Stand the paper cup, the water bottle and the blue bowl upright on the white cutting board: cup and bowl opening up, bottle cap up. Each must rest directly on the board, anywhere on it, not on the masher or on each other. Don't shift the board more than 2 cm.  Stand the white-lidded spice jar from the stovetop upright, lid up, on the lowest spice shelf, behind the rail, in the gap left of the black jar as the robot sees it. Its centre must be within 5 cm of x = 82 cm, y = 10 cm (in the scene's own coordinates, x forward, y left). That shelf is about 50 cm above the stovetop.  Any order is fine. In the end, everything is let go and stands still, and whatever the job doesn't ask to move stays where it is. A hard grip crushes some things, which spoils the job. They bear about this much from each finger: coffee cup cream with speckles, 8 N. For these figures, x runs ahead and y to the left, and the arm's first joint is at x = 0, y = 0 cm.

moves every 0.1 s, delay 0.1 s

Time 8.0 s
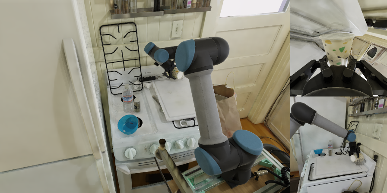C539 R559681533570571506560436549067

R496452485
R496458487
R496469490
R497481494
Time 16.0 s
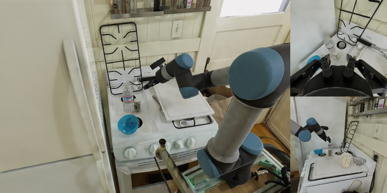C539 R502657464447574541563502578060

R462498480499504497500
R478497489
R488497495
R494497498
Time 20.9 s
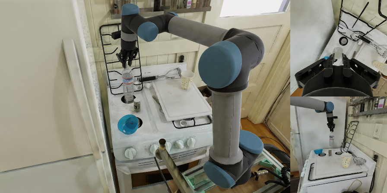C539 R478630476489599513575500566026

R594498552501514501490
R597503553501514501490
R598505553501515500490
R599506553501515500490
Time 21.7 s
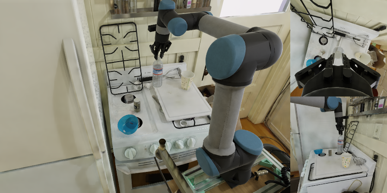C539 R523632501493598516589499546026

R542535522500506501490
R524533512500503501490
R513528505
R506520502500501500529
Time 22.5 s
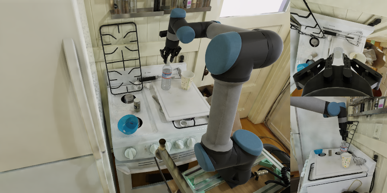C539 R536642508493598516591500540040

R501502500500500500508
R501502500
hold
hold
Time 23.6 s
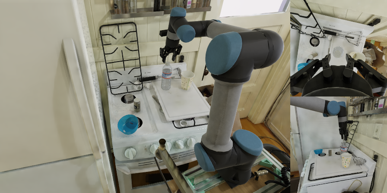C539 R535641507493599516591500540055

R458517434496500498490
R452529424496500497500
R449536418496500497500
R448539416496500497500
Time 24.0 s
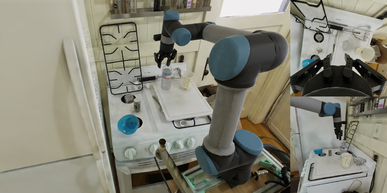C539 R526644493495599512591500540046

R447541415495500497500
R447542414495500497500
R447542414495500497500
R448543414495500497500
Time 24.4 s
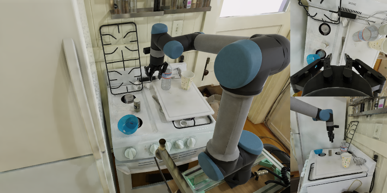C539 R513654473498600508591499541045

R448543415496500497500
R450549418496500497500
R451554420496501497500
R457555430497501498500
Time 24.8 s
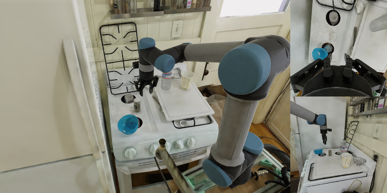C539 R500665453500600504591498541045

R463555439
R474541457
R484528472
R491515484
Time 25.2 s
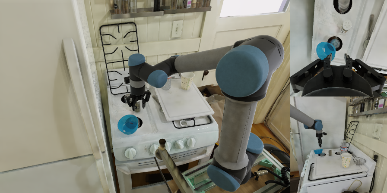C539 R491678439501600502592498540045

R495507492
R497503495
R498501497
R499501498
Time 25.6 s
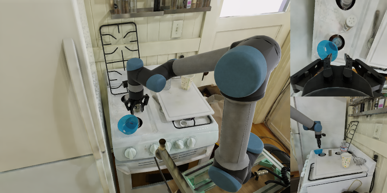C539 R490681436502600502592498540045

hold
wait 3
R499511501501500499500
R498523500502500499500
R498532501
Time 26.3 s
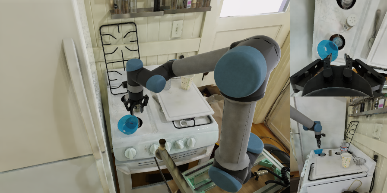C539 R489681435502600502592498540045

R499538501503500499500
R500537501
R500535501
R500526501501500500460
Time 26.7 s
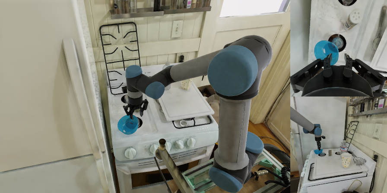C539 R489690436502600504592496540045

R501518501500500500460
R501510501500500500460
R501505500
R501503501500500500468
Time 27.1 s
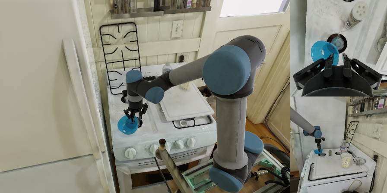C539 R489695436502600504592496540025

R500501501500500500482
R500501501500500500495
R501501501500500499495
R501501500500500499495
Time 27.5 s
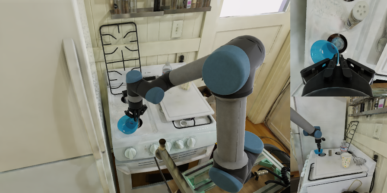C539 R489695436502600504592496540005

hold
R501487500
R501473500
R501448501
R500425501
R509419507500500501495
R518418512500500502495
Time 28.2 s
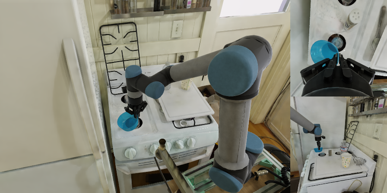C539 R489686435503600504592496540005

R538436523499500504495
R556454532498499506495
R572472540497499508495
R583486546496499509495
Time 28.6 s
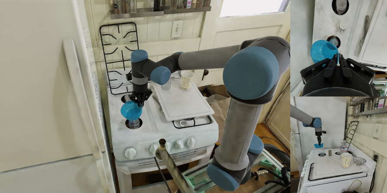C539 R497671440501600503592498540005

R589494549496500509495
R593499550496500509495
R594501551496500509495
R595502551496500509495
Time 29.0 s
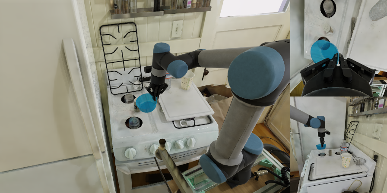C539 R518669452493600499591507540005

R596502551496500510495
R596502551496500510495
R596502551496500510495
R596502551496500509495
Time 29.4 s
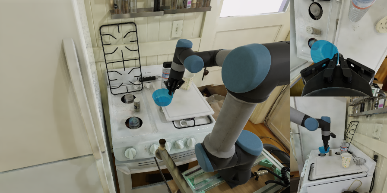C539 R540670464486599495590515540005

R586512545496500508495
R575522540497500507495
R553531529498500505495
R534537519499500503495
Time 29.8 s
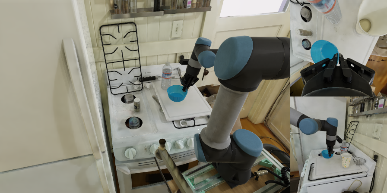C539 R561673475479597492589523539005

R518533511
R509528505
R504518502500500501533
R502511501500500501533
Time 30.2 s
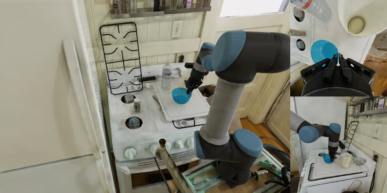C539 R568681479477597491589525539005

R501506500500500500534
R501502500500500500534
R500501500500500500523
R500500500500500500508
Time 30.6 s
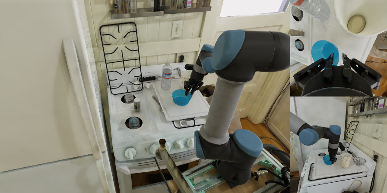C539 R568683479476597491589525539034

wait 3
R504486502
R507473503
R501458502503499501534
R494447502506499501534
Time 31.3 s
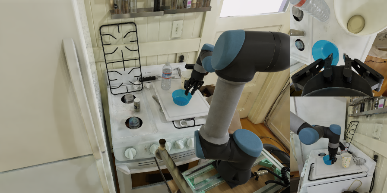C539 R568681479476597491589525539039

R467455495513497503534
R442466489520496504534
R420478484525495506521
R406487480528494507506
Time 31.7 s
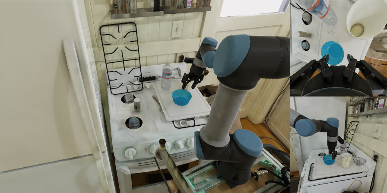C539 R562671478475597499587523543069

R399492477530493508500
R395494475531493508500
R393495474531493508500
R392495473531493508500
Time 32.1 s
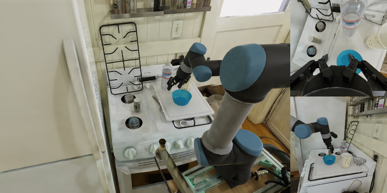C539 R539670474469593521584516552072

R396500473531494509500
R399504472530494509500
R411520473528495510500
R422533474526496511500
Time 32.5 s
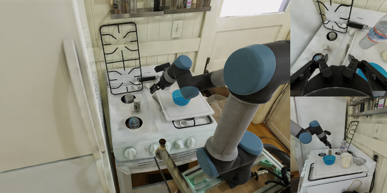C539 R514670469462583542580506560072

R440546476522497511500
R456554479519498511500
R472544484513499509500
R484530489508500506500
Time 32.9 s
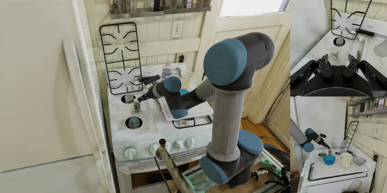C539 R498679464455569556578501563072

R492517493504500504500
R497509496
R498504497
R499502498
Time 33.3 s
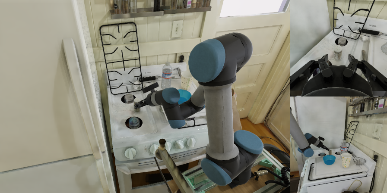C539 R495685462452565559578501563072

hold
hold
hold
hold
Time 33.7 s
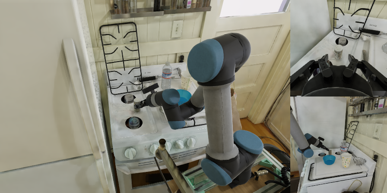C539 R495686462451564559578501563072

hold
R496508505
R492517510
R487527516
R483534521
R482533522
R482531522
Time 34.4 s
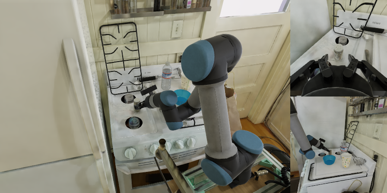C539 R492691465452565559578501563072

R484526521
R485522519
R488515515501500500460
R492510510501500500460
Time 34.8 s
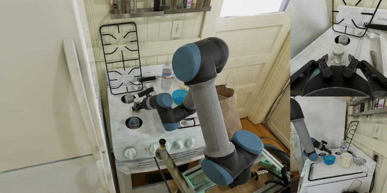C539 R489698469452565559578501563072

R495505507501500500460
R497502504
R498501503501500500460
R499500502501500500460
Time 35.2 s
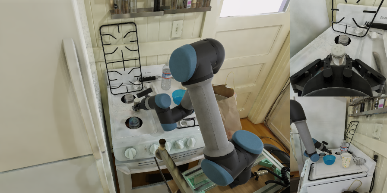C539 R487700471452565559578501563043

R499500502500500500460
R500500501500500500460
R500500501500500500460
hold
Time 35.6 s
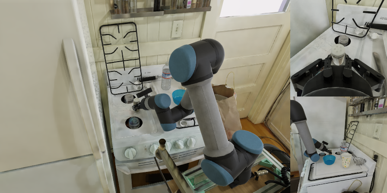C539 R487700471452564559578500563040

hold
R500487500
R500474500
R502450502501501500490
R503429504502502501490
R507413509504504502490
R511404514506505503490
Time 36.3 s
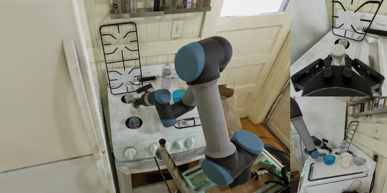C539 R487691472452564560578500562040

R515399521509508505490
R518396526511509506490
R520396530513511507490
R522395532513512507490
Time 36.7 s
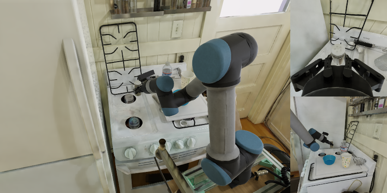C539 R490668477453559566581499558040

R522395533514512508490
R523395534514512508490
R523395534514512508490
R523395534514512508490
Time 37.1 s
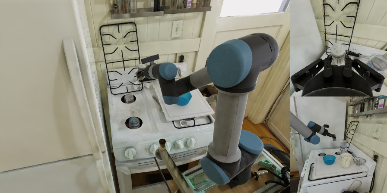C539 R495644485457548577587498550040

R524395533515513508490
R524395533515513508490
R524395533515513508490
R524395533514512508490
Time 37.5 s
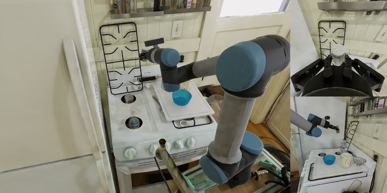C539 R500619493463536586591497540040

R524395533514512508490
R524395533514512508490
R522403530513511507490
R521411526512510506490
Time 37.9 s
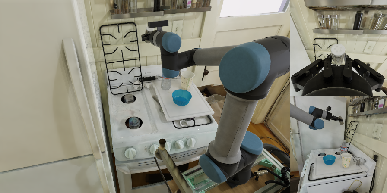C539 R505595501470524592595499531040

R516435518509508505490
R511456511506505503490
R507475505504503502490
R504487502
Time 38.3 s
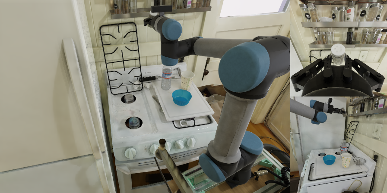C539 R509579507476515596597500524040

R502493501
R502496500
R501497500
hold
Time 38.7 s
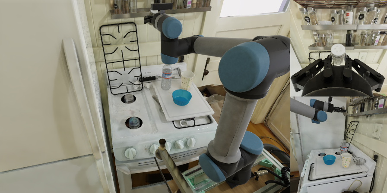C539 R510576507477514596597501524040

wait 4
R497492512503500501490
R494484523507501502490
R489469544514501503490
R484458561519502505490
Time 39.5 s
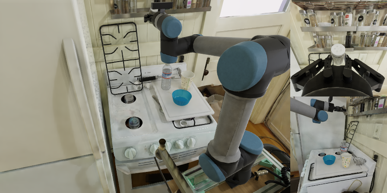C539 R509574509477511597597501523040

R483460566520501504490
R483466565518501504490
R485480558513501503490
R487493551508501502490
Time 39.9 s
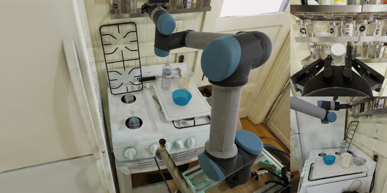C539 R506564524478495597598501522040

R488503546504500501490
R489510542
R491514537499500499490
R492517533496500499490
